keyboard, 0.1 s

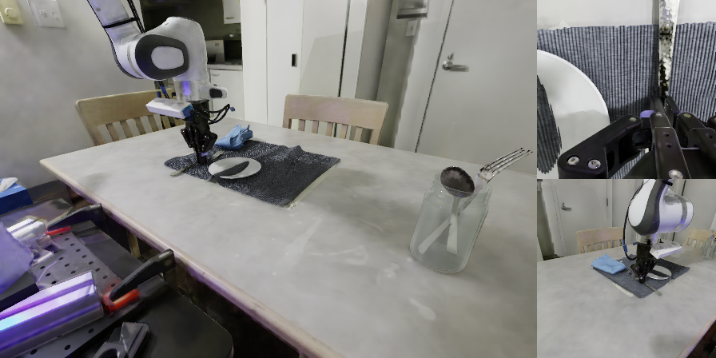R -194 282 712, 0 100 0, -79 0 61, 7. Camera 299, 0 44 90, 100 1 0

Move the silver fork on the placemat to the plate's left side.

> f1 w1 x5
